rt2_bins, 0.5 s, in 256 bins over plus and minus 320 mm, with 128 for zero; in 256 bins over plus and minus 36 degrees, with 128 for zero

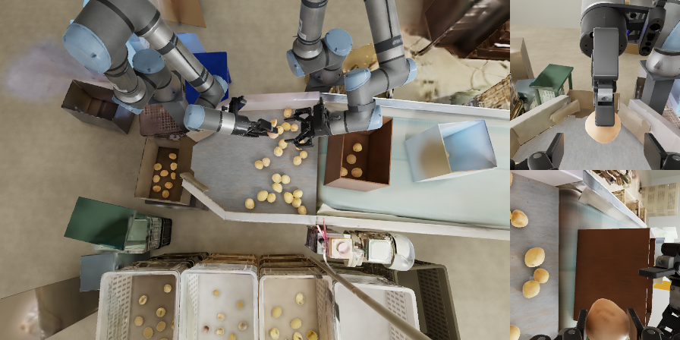R 350 72 717, 12 88 -47, 6 46 88, 40. L 358 119 741, -12 -88 -47, -99 13 0, 77. Camera 687 -26 1725, -19 2 -98, 11 99 -1

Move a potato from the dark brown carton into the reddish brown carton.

0 128 128 128 128 128 128 254 126 118 122 128 128 128 147
